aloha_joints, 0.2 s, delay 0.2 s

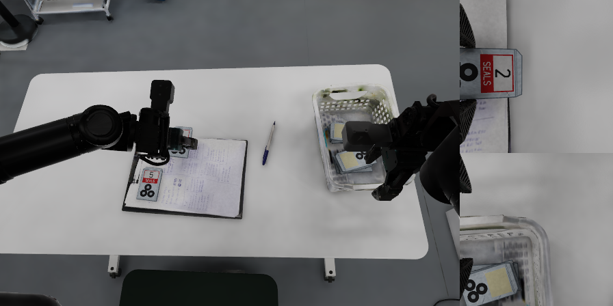R joints -47 -83 55 -96 -2 11 79, 390 -478 140, -4 10 -99, 100 0 -4, 72. L joints -73 18 -92 -76 131 26 64, 521 -3 48, 34 -2 -94, -8 -100 0, 57. Camera 133 -214 858, 41 8 -91, 3 -100 -7
[-1.282, 0.321, -1.603, -1.331, 2.290, 0.449, 1.122, 0.61, -0.819, -1.448, 0.951, -1.670, -0.033, 0.183, 1.374, 0.76]

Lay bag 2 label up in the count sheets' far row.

[-1.282, 0.321, -1.603, -1.331, 2.290, 0.449, 1.121, 0.45, -0.806, -1.483, 0.964, -1.710, 0.024, 0.148, 1.334, 0.77]
